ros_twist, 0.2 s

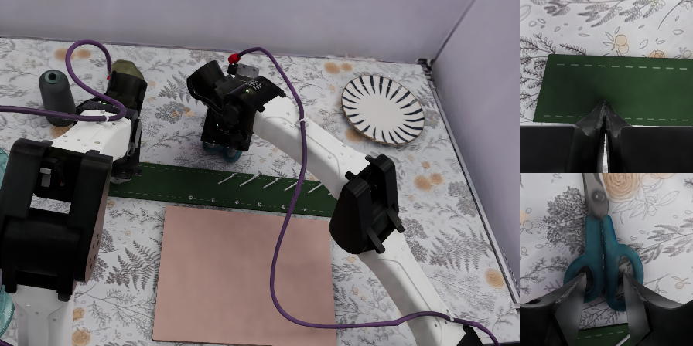R 497 6 18, 55 -17 -82, -28 -96 2, 40. L 409 215 20, 40 -3 -92, -9 -100 -1, 0. Camera -112 203 858, 52 -25 -82, -13 -97 22

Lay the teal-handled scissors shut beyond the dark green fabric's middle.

right_twist: {linear: {x: 0.009, y: -0.002, z: -0.006}, angular: {x: -0.01, y: -0.02, z: -0.01}}
right_gripper: {position: 0.043}
left_twist: {linear: {x: 0.000, y: 0.000, z: 0.000}, angular: {x: 0.00, y: 0.00, z: 0.00}}
left_gripper: {position: 0.000}
